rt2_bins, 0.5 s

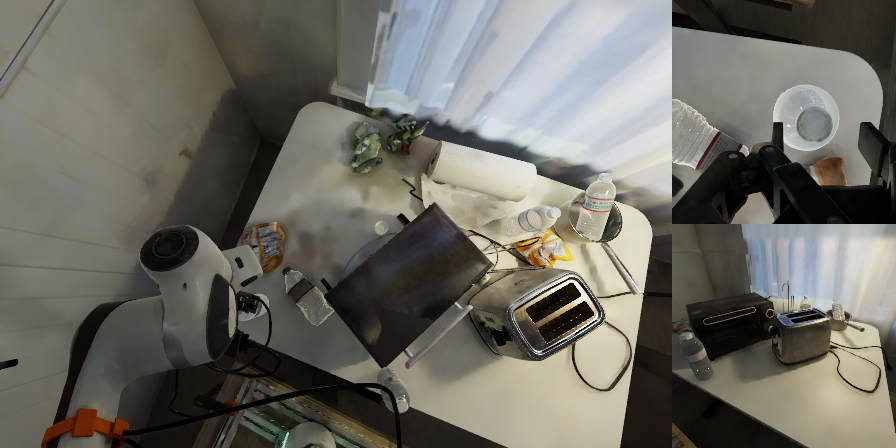R 279 316 207, -26 -5 -96, -21 98 1, 58. Camera 415 122 898, 19 10 -98, 43 -90 -1

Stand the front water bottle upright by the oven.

0 126 127 120 128 128 128 88
